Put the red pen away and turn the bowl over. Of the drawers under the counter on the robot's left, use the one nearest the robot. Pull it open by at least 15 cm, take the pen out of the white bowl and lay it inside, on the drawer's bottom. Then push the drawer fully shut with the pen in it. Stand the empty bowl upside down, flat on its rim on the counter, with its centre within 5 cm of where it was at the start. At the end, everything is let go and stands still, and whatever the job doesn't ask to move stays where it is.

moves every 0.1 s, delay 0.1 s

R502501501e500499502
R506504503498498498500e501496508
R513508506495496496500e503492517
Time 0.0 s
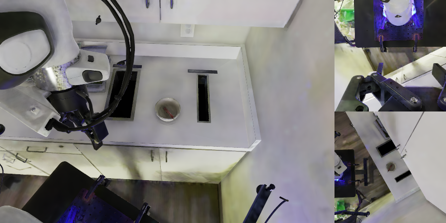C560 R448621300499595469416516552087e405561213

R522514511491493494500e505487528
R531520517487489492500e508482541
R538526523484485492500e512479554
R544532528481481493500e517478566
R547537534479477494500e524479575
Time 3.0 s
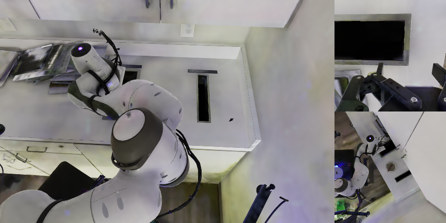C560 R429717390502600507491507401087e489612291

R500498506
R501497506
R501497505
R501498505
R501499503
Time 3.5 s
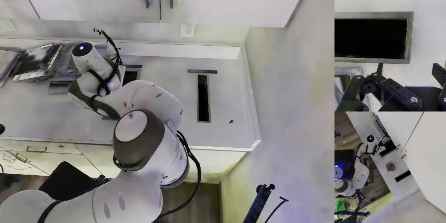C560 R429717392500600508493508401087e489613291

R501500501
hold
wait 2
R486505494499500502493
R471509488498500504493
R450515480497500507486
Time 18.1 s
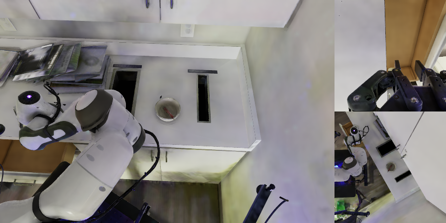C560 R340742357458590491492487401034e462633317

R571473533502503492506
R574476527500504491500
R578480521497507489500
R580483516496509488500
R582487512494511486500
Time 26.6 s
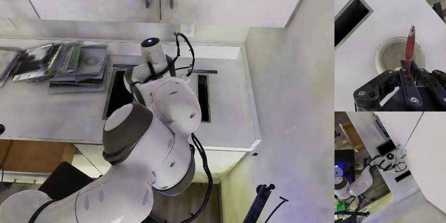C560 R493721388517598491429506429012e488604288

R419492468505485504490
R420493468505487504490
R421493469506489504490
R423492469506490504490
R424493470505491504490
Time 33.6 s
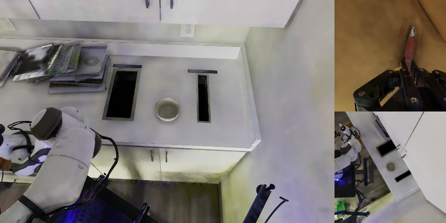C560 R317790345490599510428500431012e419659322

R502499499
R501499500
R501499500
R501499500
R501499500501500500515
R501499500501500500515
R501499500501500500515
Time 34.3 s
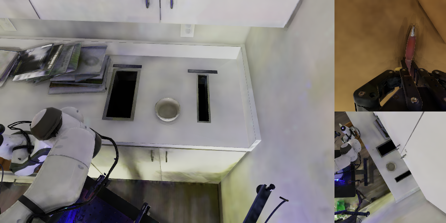C560 R317790345490599510428499431020e419659322

R501499500501500500507
hold
hold
hold
hold
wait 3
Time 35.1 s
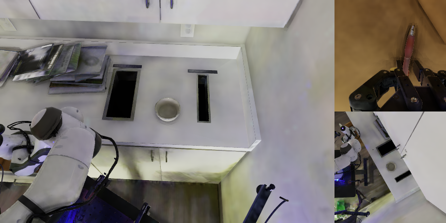C560 R317789345490599510428500430027e419659322

hold
hold
hold
hold
R499490499499500501500e504493503
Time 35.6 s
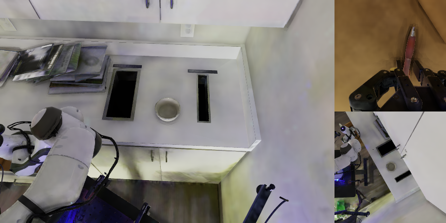C560 R318789345490599511428500431027e420658322

R499465496497500503500e514475508
R502435489494500506500e527453513
R508412480491500507500e538433514
R516407474491499506500e542425512
R520424473493498503500e535434507
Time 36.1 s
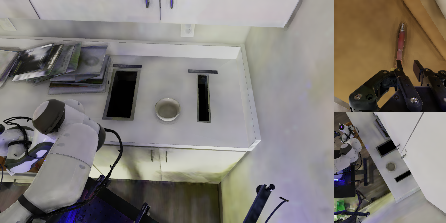C560 R317774342485599506427493432027e425649324

R517451479496498502500e523454503
R508474486497499501500
R499487492498500502500
R493493497498500502500
R492495500498500503500
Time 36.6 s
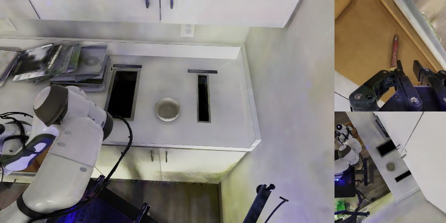C560 R324760336485599502428491431027e433635326

R492495502498500503500
R492495504
R494496505
R496498505
R497499504
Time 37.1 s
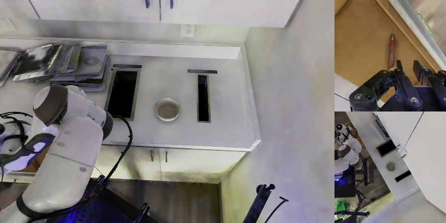C560 R323759336483599501428488432027e433634326

R497501502
R498501500
R498501499
R498501499
R498501499
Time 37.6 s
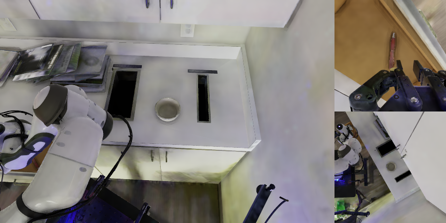C560 R322759336482598501429488431027e433634326

R498501499
R498501499
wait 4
R504501485497500500492
R508500470495500501492
R510499467495500501494
R515498460493500501490e511491499
R518497456492500502490e514489499
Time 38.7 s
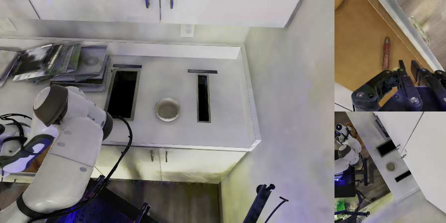C560 R322759330482598497430485430017e434635326

R521495452491501502492
R520494461494501501500
R521495460494502501491
R522496459494502501491
R521497458494502501492
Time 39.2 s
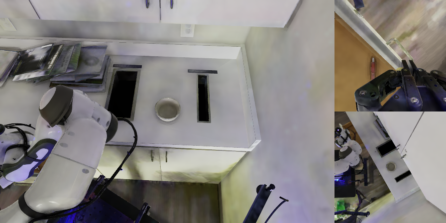C560 R325760314480597486431476432000e437636325

R518506470497504499500e502491500
R513515483500506498500e493495501
R509522494503508497500
R505527499504509497500
R502522513508513497500
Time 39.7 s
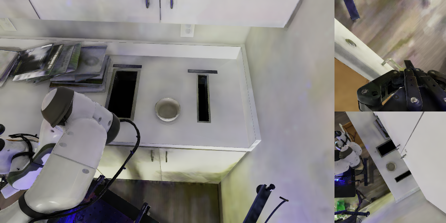C560 R330766306482597484426476437000e437637325

R501518525510517498500e480495502
R501510536513521498500e484490502
R503504543515523498500
R505499548516524498500
R509497551517524497500
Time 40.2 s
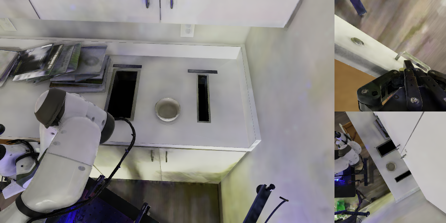C560 R330771314482598498414483452000e433637326

R511496560520525495500
R512495567521526495500e486482501
R513494570522526494500
R513493571522526495500
R513491571522526495500
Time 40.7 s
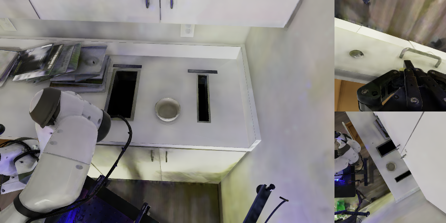C560 R332772328488598518403493477000e430636326

R512491568521524496500
R510490556517519497500
R509490549514515498500
R507491543512512498500
R506491533510508499500e489489500
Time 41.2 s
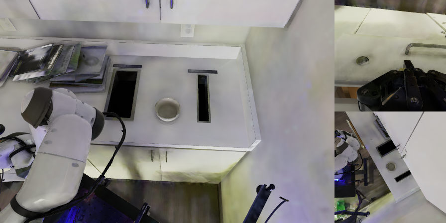C560 R335772347500594535400499501000e425635326

R505492530508506499500e490488500
R505492528507504499500
R506492526506503499500
R506492524506503499500
R506492523505502499500
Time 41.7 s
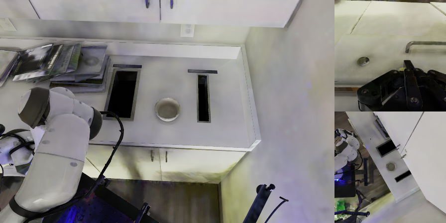C560 R335772352502593538400500505000e424635326

R506493523505502499500
R506493522504502499500
R506493522504501499500
R506493520504501499500
R506494517503500499500
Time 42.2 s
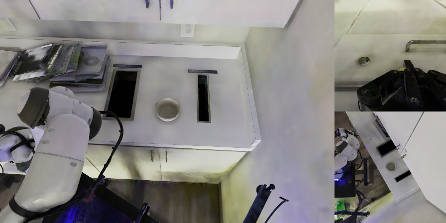C560 R335771356502592539400499507000e424635326

R505494514503500499500e494487500
R505494512503499499500e494487500
R505494511503499499500
R505494510
R505494510
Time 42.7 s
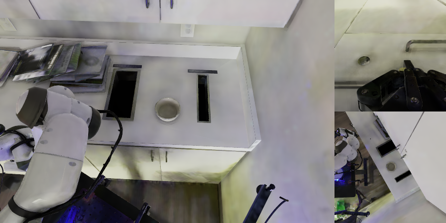C560 R335771357502592540400500507000e423634326

R505495509
R504496506
R503497505
R503497505
R503497505
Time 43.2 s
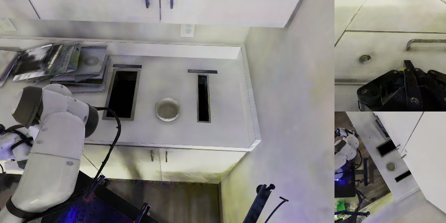C560 R336770358503591541400500506000e422632326

R503497505
R503497505
R503497505
R503497505
R503497505
R503497505
R503497505
R502494492496501503500
R501491478491501505500
R502483467485500510500
R503477455480498513500
R507470455476496515500
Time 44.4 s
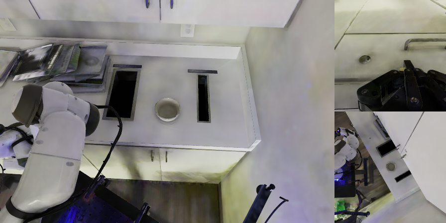C560 R335768357498594535400495508000e425630326

R509464460475495517500
R513457471476495518500
R514453478476494519500
R525451491479496516514
R534450501483498514509
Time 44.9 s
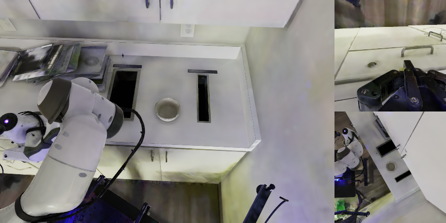C560 R341755352479597508403479509001e444624323

R542454510488501510516
R547458515491502507508
R549462517493502505517
R550465518494502503510
R553468517494502502518
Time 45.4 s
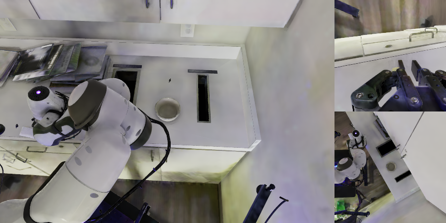C560 R361741363470595499406471518025e465618314

R556470515495502501510
R560474511496502501510
R563477507497501501500
R565481502497500501500
R567484498498500501500
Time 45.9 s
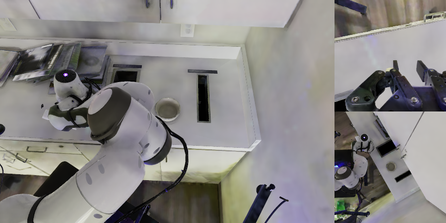C560 R386733374471596498408472526039e478613304

R567486495499500501500
R567487493499500501500
R567488492499499501500
R566488493499499500500
R565488494500499500500
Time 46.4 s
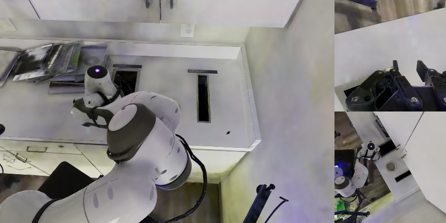C560 R418731377473596501409474532040e490610289

R565488496500499501500
R565488498500499501500
R567488500500499501500e517501467
R567489502500499501500
R566490503500499501500
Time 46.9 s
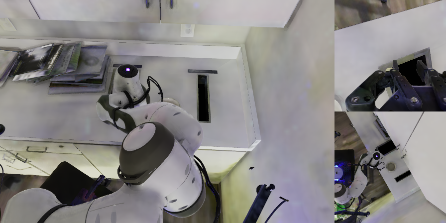C560 R447729378475597504410475535040e496609278

R566490503500499501500
R565491503501500501500
R566492503
R566493502500500502500
R566494503500500503500
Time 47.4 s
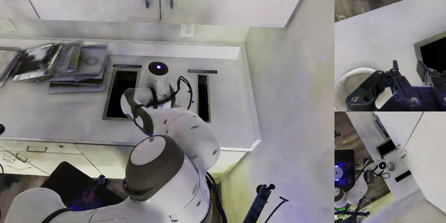C560 R473726381478597507410477538040e499608271

R565496504500500503500
R563498504501500504500
R562501504501500505500
R555504503500499505500
R550507502500499506500
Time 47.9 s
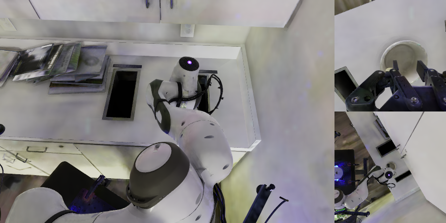C560 R505721384483598510411480542040e500610268

R535510501500499506500
R523512500499499506500
R508513498499498507500
R497514496498497507500
R492514495498497507500
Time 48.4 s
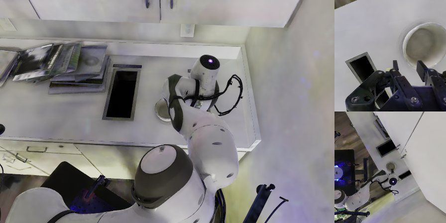C560 R518720385484598512412480543040e501614269

R490514493498497506500
R490513492498497506500
R490513491498497506500
R492512493499498506500
R493508496500499505500
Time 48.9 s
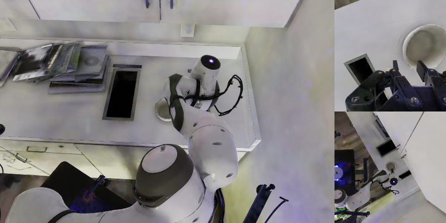C560 R517722384481598510412479542040e501616269

R496504498500499504500
R498501499
hold
R500498500
R500498500
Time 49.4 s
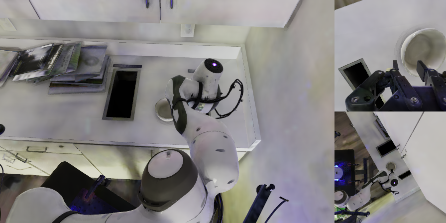C560 R516724384477597510412475541040e502619268

hold
hold
R501500498
R501500498
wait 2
R498518501e500507505
R491553504e499526514
R486571506e498537519
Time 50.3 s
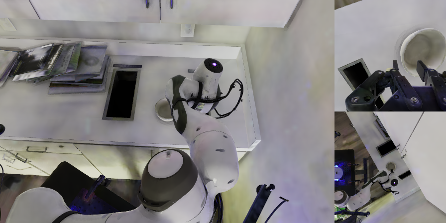C560 R515725383477597509412475541040e502620269

R488562510e498535517
R492542513503501499500
R499520512504502498500
R505507511504502498500
R506503509503502497500
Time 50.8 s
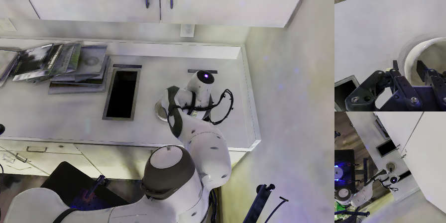C560 R511741383476597508412475540040e502627273

R504503508503502498500
R501504506
R498504505
R497504503
R498503501
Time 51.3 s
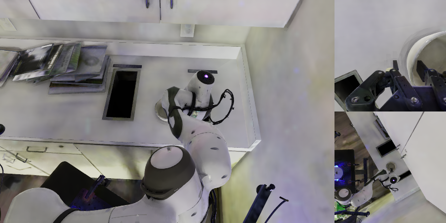C560 R512741385478597510412476541040e502628273

hold
hold
hold
hold
R501499500500500500460
R500499500499500500460
